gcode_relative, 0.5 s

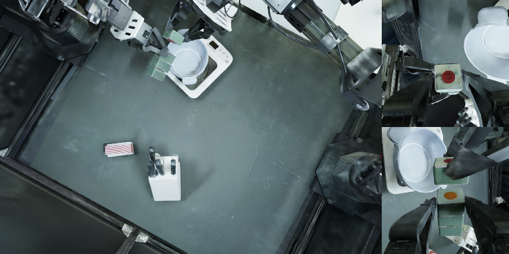R -21 -145 170, -12 73 -67, 14 68 72, 37. L -76 -134 177, 51 -53 -67, -13 73 -67, 36. Camera 152 27 778, -8 -4 -100, -47 88 0

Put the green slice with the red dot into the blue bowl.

T1 G91 G1 X4.9 Y1.0 Z-0.2 A-0.6 B-1.0 C0.6 S0.0
T2 G91 G1 X-2.2 Y-1.7 Z-4.8 A9.3 B4.4 C-4.6 S0.0
